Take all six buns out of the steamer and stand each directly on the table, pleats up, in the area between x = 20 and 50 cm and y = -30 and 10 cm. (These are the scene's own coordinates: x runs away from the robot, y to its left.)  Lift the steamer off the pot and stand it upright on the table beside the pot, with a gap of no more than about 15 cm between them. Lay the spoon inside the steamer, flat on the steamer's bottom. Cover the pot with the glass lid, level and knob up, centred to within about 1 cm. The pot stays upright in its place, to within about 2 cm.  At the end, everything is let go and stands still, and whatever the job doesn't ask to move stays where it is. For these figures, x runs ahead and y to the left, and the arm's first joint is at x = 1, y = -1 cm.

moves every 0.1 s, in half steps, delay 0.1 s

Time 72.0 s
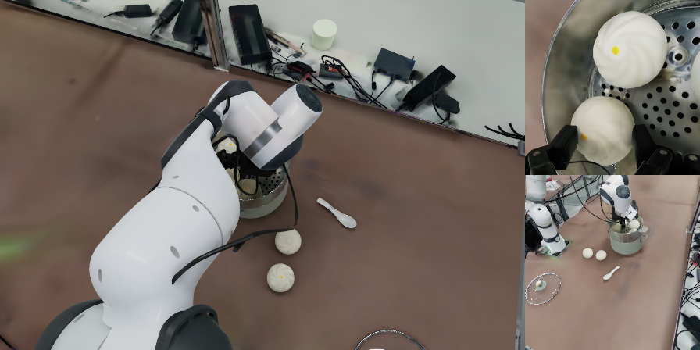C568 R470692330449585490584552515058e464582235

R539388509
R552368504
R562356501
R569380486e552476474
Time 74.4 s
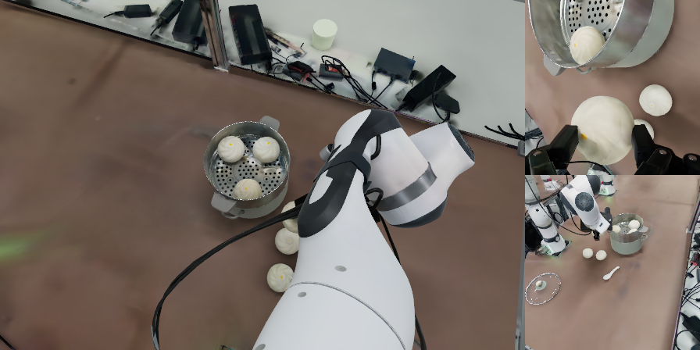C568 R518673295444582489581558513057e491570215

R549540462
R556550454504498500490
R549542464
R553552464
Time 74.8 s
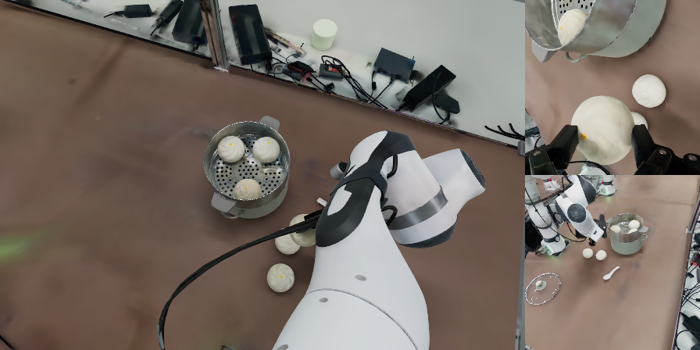C568 R523679288442581490579559514057e492570215

R555560464500498498490
R557572463
R548564476
R544574482498500500490
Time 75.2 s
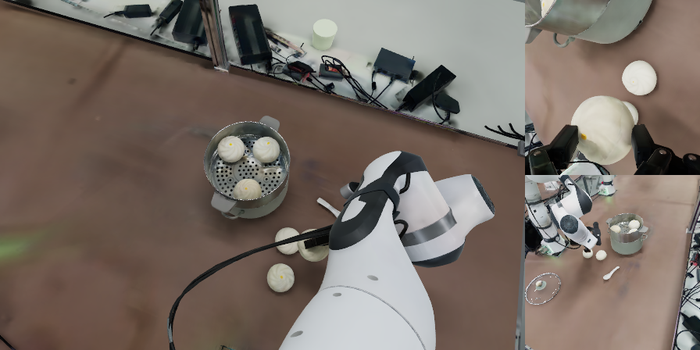C568 R529685280441580489579560515057e493571217

R541580487
R545592486e498548602
R541580491e501544588
R537586493500504502490
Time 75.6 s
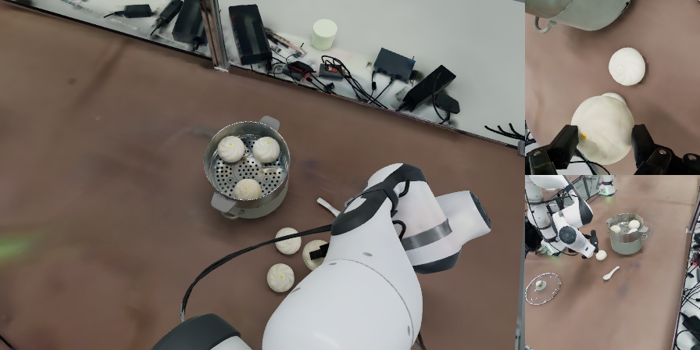C568 R533695275441580488578560515057e492574225

R532588497
R534600497
R532586499
R528592500
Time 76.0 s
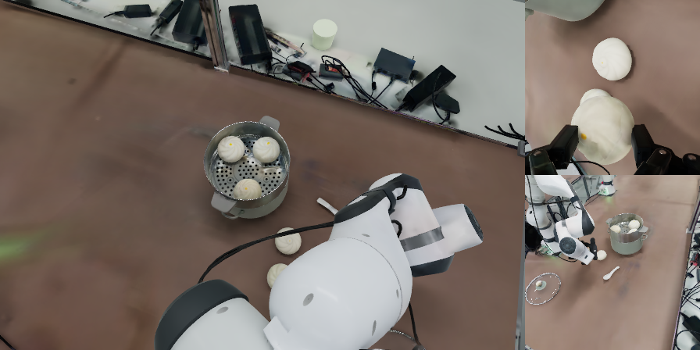C568 R536705272440579488578561514057e493578234

R526598504502502502490
R523588508
R513584507
R505578506
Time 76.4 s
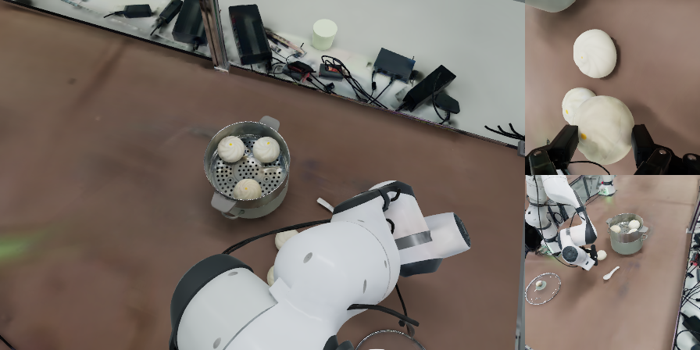C568 R536716270440579487578561514057e494584241

R501568510e515540543
R497560510e513534535
R499548510506504502490
R503538508506506502490
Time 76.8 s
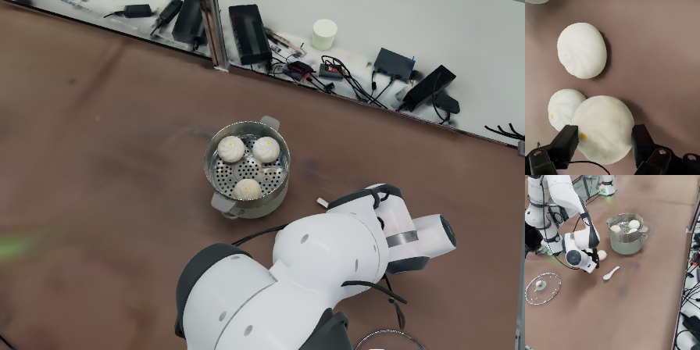C568 R535723270441579485578561514057e494587245

R509530509506506502514
R513526509506506502508
R513524509506506502508
R513524509506506502506
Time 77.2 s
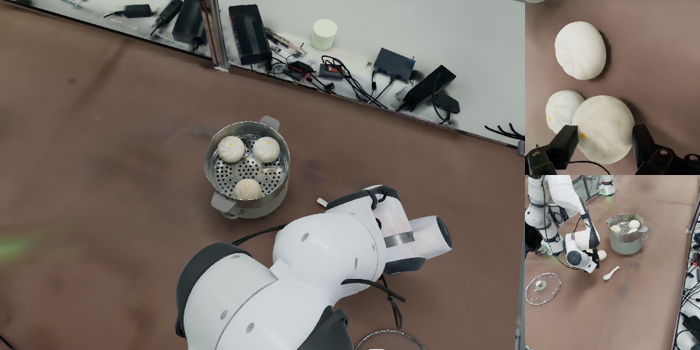C568 R534724270440579486578561514061e494587245

R513524509506506502500
R511524509504504502500
R511522507
R512516505
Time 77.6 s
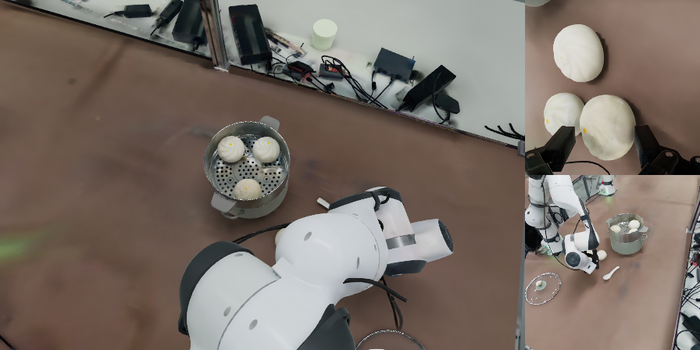C568 R534726270439579488577562514064e495588246

R509510507
R505502508
R501496508
R511464507
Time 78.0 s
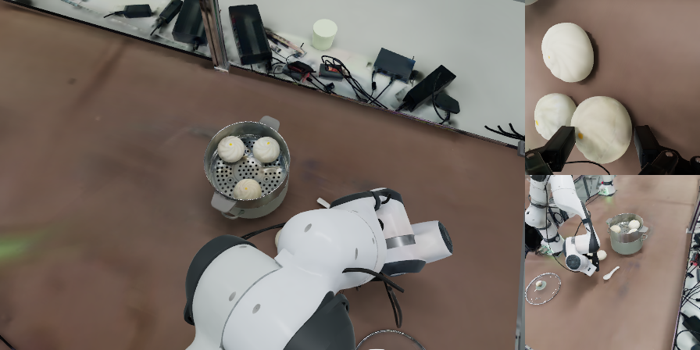C568 R536729271440579488578561514064e495591249

R523436508
R516402521504496498500
R505374533504488494500
R472360550509474489500
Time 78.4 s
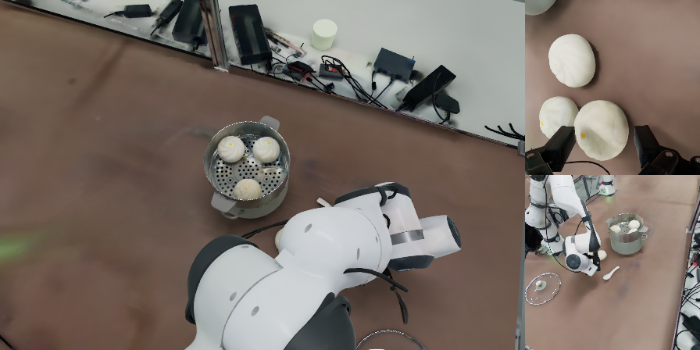C568 R539723274440579489578561516064e495589247

R440354565511464485500
R418358576513456483500
R411366577514454481500e476418372
R420376574514452481500e489434385
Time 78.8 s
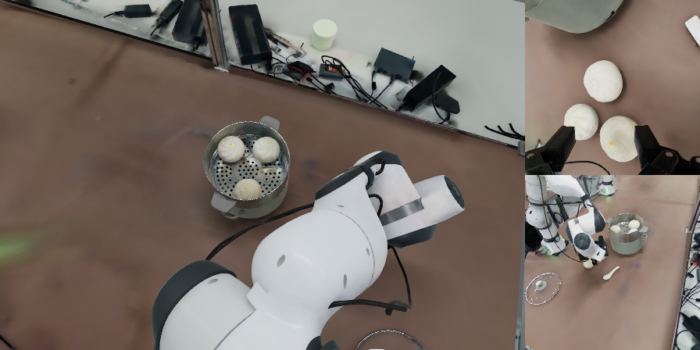C568 R534705287448584485577554534064e490581238

R428380572514452481500
R434382573512452481500
R438382573510452481500
R438380571506450480500
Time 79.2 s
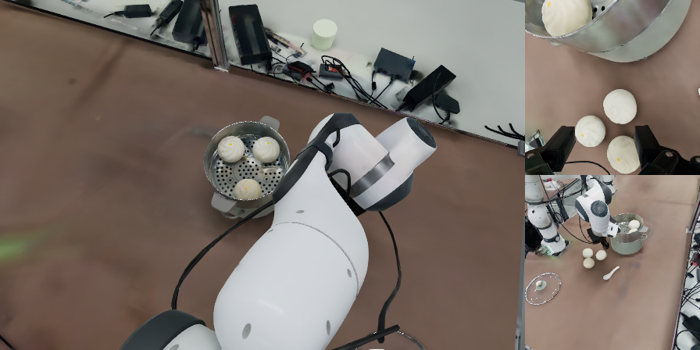C568 R523688301460589480570544557064e486575228

R438378569504448480500
R444378566500448480500
R448378566499448482500
R463392555497452482500
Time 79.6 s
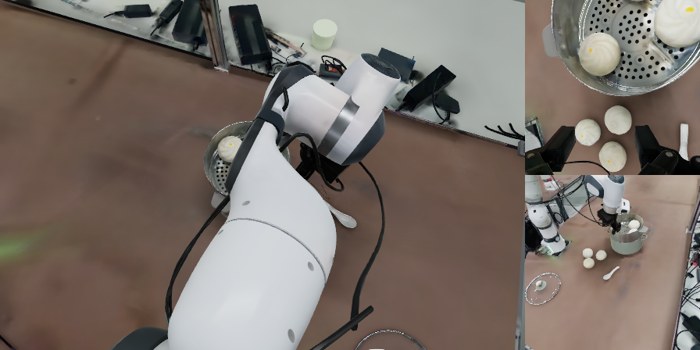C568 R512671314472593476556536575064e483574227

R478412546495458482500
R500448526493472483500
R511476511493482485500
R522494498493490487500
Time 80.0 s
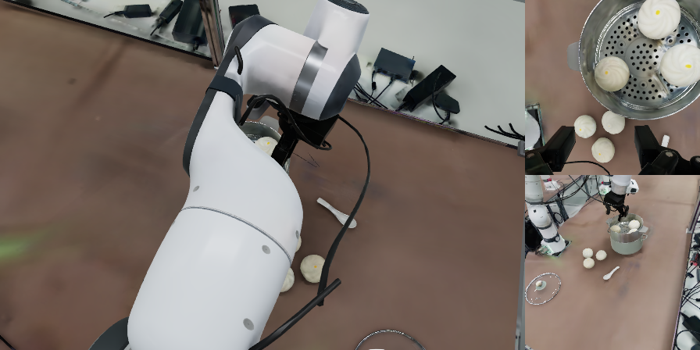C568 R505657322480594473542533584064e480576230

R525500490493494489500
R523496486495496492500
R521494486495498492500
R517492489497498494500
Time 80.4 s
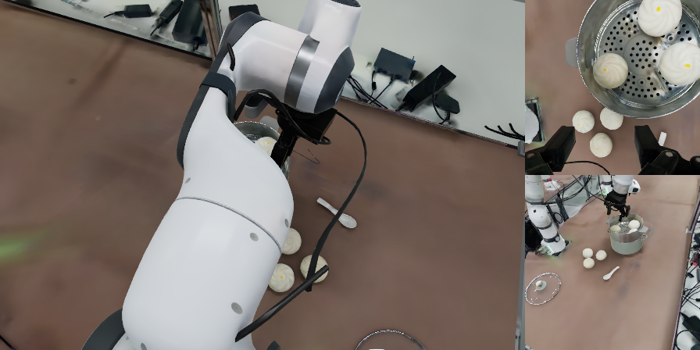C568 R506658323483594471541534585064e479577232

R508494495
R502496498
hold
hold
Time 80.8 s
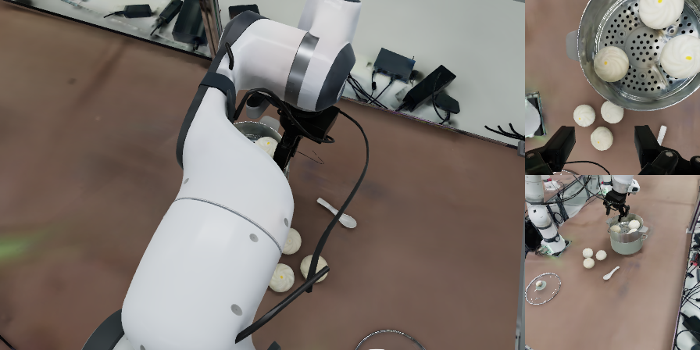C568 R508657322485594469541534585064e479578232

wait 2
R482526501494500503500
R464550503490500505500
R453566506487500507500
R441582511485502509500
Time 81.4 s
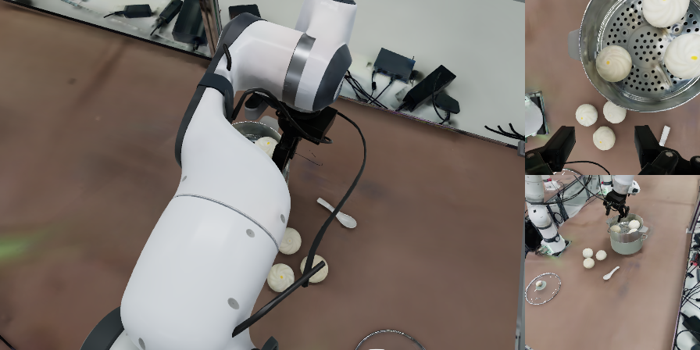C568 R506659321486593466540536584064e478579234

R435588515485504513500
R435586515485504515500
R436584517485506515500
R438578519487506515500
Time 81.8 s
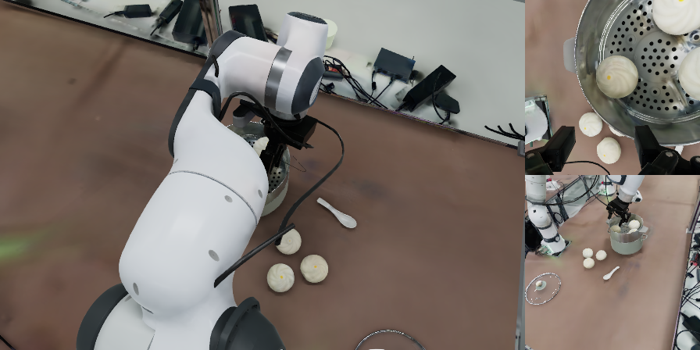C568 R498672321484589458539545581064e475584240

R440570519489506513500
R452552518493504511500
R459544517495504510500
R463534515499506510500
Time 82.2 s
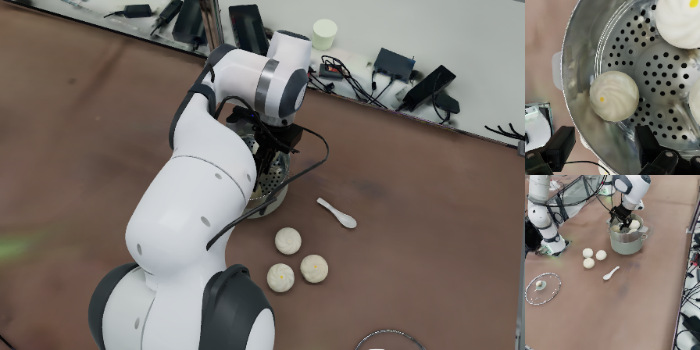C568 R492683321482586451537552577064e472589247

R465530513501506510500
R469528512503508508500
R471526512503508508500
R473526514505508508500
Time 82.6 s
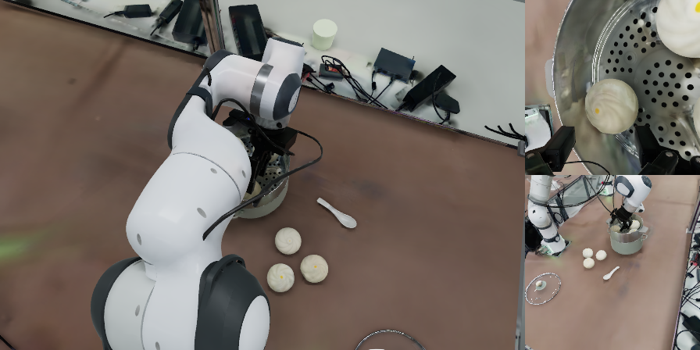C568 R490687321481584449536554576064e471592249

R473526514505508508500
R473528514505508506500
R473528512505508506500
R473526512507508507500
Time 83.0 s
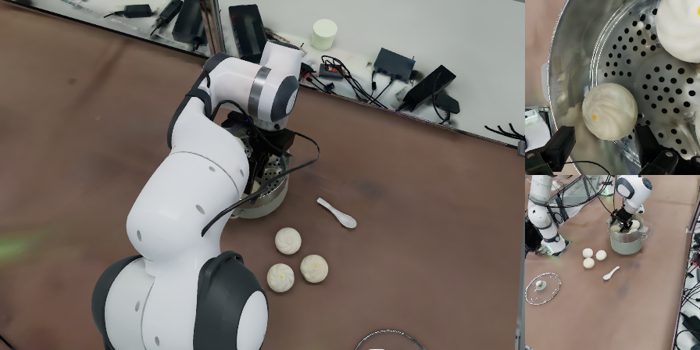C568 R488689321481584449536554576064e471593250

R475520512507508507500
R477516510507508507500
R479512510505508506500
R479510510505508506500
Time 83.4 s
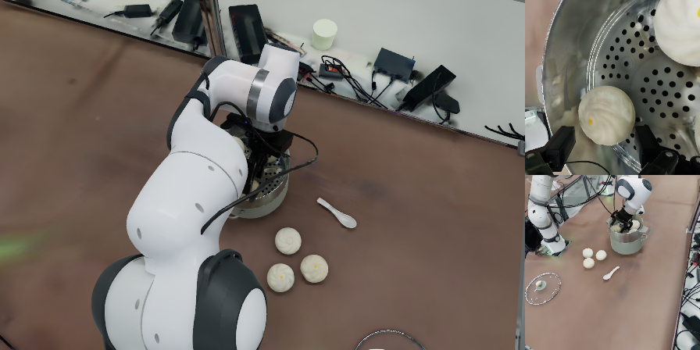C568 R488691321481584449536554576064e470593250

R479510510505508506500
R479510510505508506500
R483510509505508506500
R490506503504506504500
R494502500
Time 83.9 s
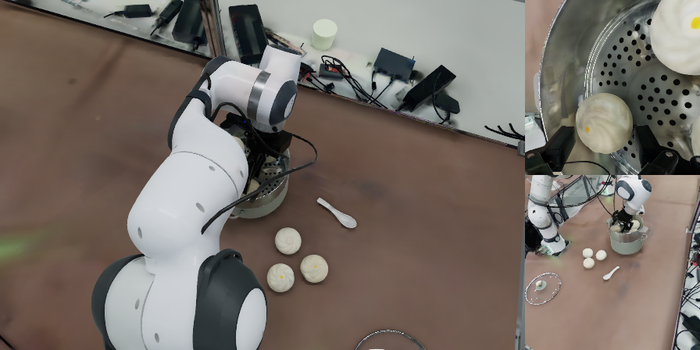C568 R486692323478584451536554576064e470593250

R496496500
R496494500
R496492500
R498492500
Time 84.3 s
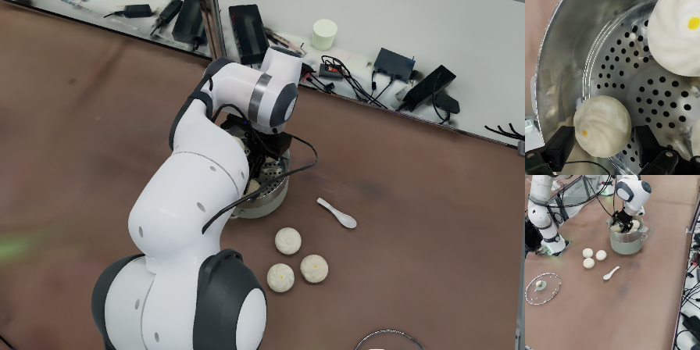C568 R485693323477584451537554576064e470593250

R498492498
R498494498
R498496498
hold
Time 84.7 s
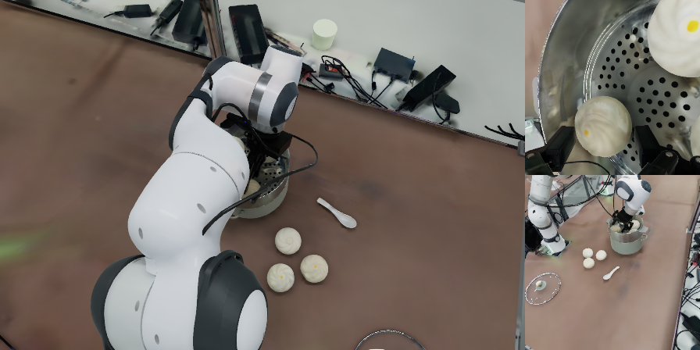C568 R485692323477585452537553576064e470593250

R500502496
R502502496
hold
hold
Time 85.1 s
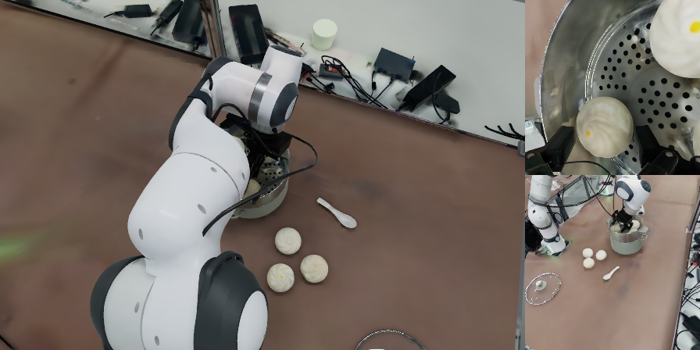C568 R485692323476584452537554576064e471592249

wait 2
R502506496
R501514492
R501514492
R499516490
R497514490
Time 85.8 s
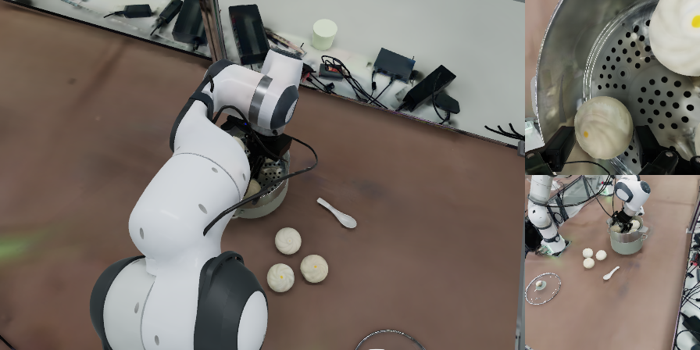C568 R485694322476584452537554576064e471592249

R497512490
R495512490
R495512490
R495512490
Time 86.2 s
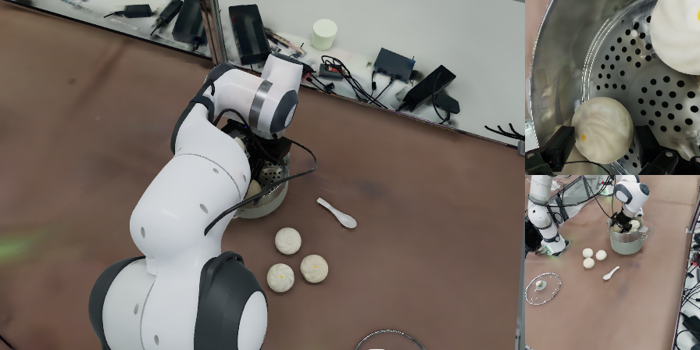C568 R485696321476584452537554575064e470592249

R497512492
R497508494
R498506494
R498504496
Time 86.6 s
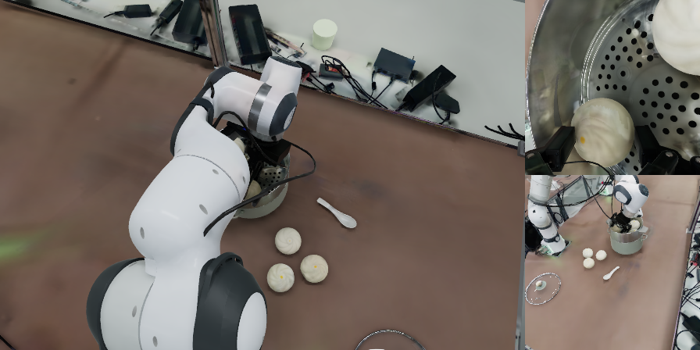C568 R484697320476584452537554575064e470592249

R498504496
R498504498
R500502498
R500502498
R504502498
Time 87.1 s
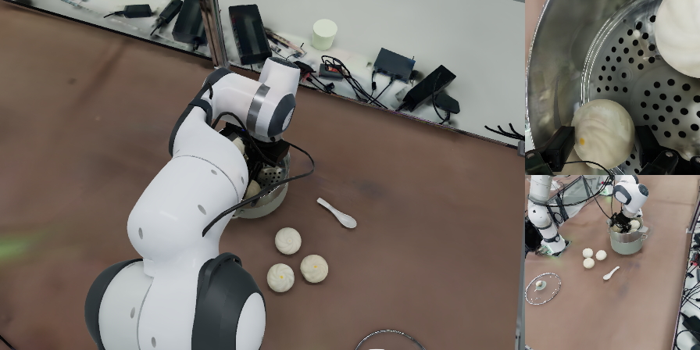C568 R484697320476584452537554576064e470592248

R506500498
R506500498
R506500498
R504500500
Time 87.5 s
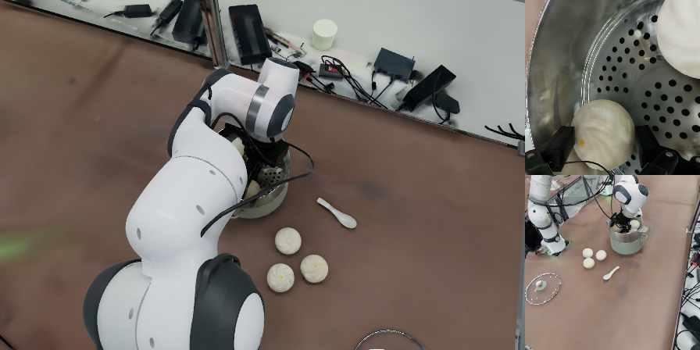C568 R484697320476584452537554576064e470592248

hold
hold
hold
R502500500500500498460
R502500500500500498460
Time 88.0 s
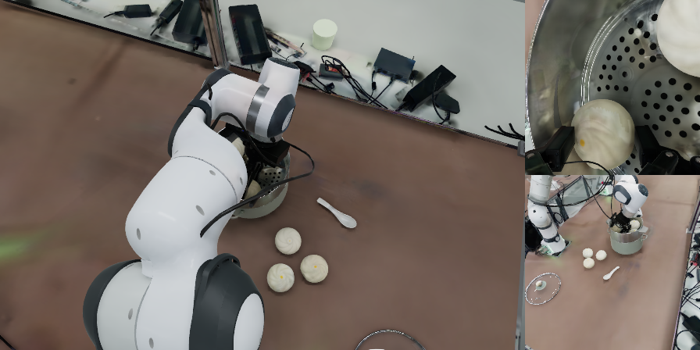C568 R484697320477585452537553576064e469592248

R502500500500500498460
R502502500500500500460
R502502500500500500460
R502502500500500500460
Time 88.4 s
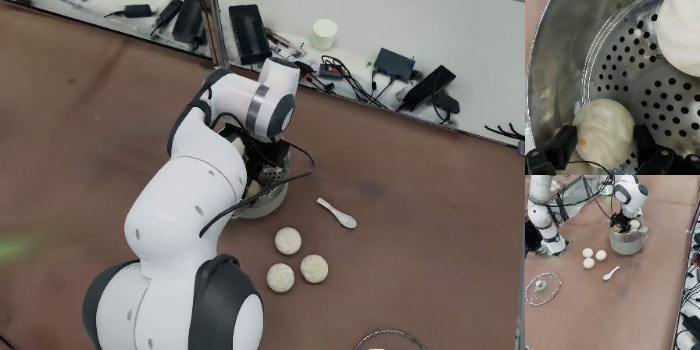C568 R484697320477585452537553576059e469591248

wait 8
R502498502
R502494502
R502490504
R503486506
R503482506
R505478508
R507470513
R507460515
R510442521
R512426525
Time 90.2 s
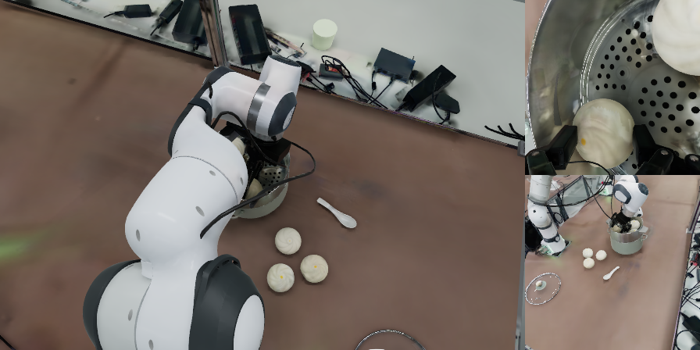C568 R485696321477585453537552577059e470591248

R515398533
R519378540
R528358546
R536348549494500498490
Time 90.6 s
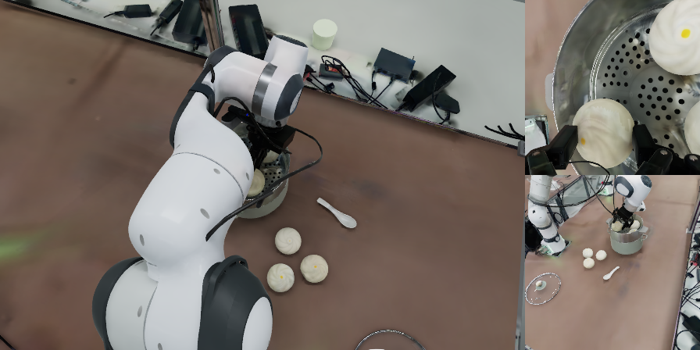C568 R487684325476585454536552578058e473591249

R560358529492498495490
R579376511490498495490
R586428483488496495490
R583468461488494495490
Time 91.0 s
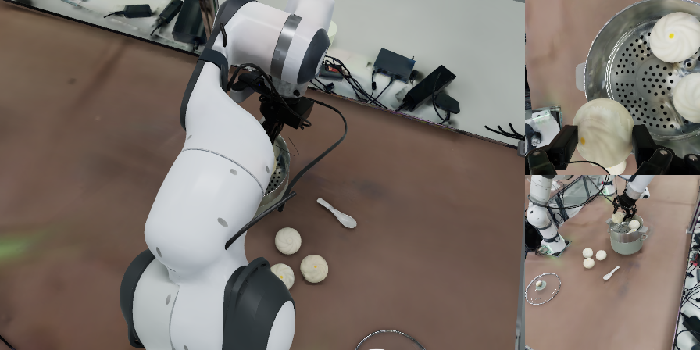C568 R495662328475585454536552577058e479592250

R577498446490494497490
R548504454490494497490
R539512445492496499490
R537514439494496502490e507466466
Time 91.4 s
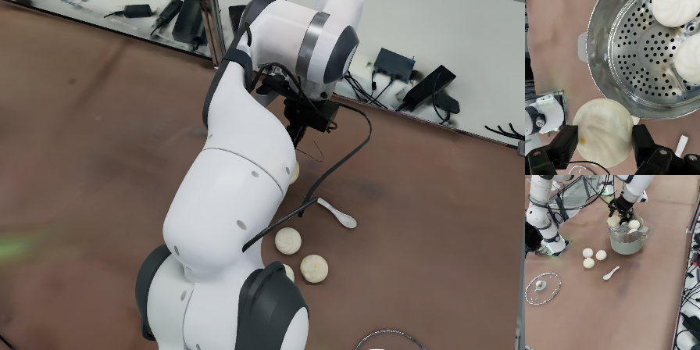C568 R508661323477584451536554576058e483592250

R544518429496496502490e508456454
R527510440
R523514438
R523518436500496504490
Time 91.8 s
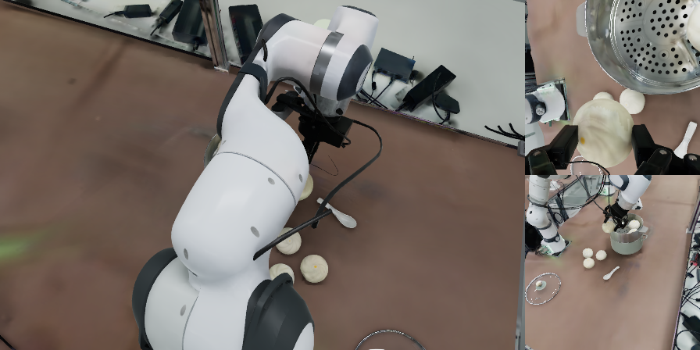C568 R516666315478583449535556575057e483589247

R532528428500496504490
R519520441
R521524440498496504490
R525526438
